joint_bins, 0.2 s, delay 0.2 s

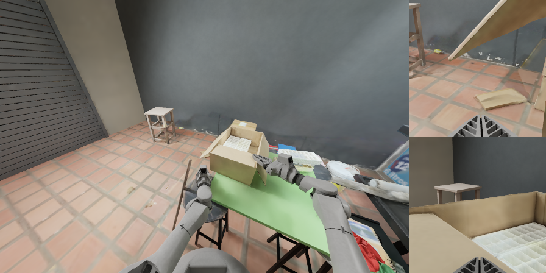R joints -54 -11 27 -98 4 -14 56, 627 -300 178, 86 48 -16, 49 -87 0, 0. L joints 47 -3 29 -78 -10 8 33, 671 34 29, 94 4 -33, 5 -100 2, 0. Base. Camera 43 23 665, 86 0 -50, 0 -100 0

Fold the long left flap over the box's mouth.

128 128 128 128 128 128 128 0 117 127 129 139 124 126 131 0 128 128 128
